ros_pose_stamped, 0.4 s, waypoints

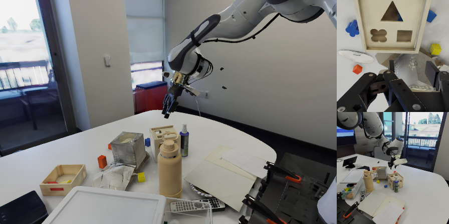R 702 -116 251, 23 32 -92, -83 55 -1, 50. Camera 120 524 595, 62 -70 -36, -76 -65 -2
pose: {position: {x: 0.7025, y: -0.1160, z: 0.2509}, orientation: {x: -0.464, y: 0.863, z: 0.088, w: 0.179}}
gripper: {position: 0.0499}

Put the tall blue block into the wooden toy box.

pose: {position: {x: 0.7040, y: -0.1112, z: 0.2517}, orientation: {x: -0.461, y: 0.863, z: 0.101, w: 0.183}}
gripper: {position: 0.0498}
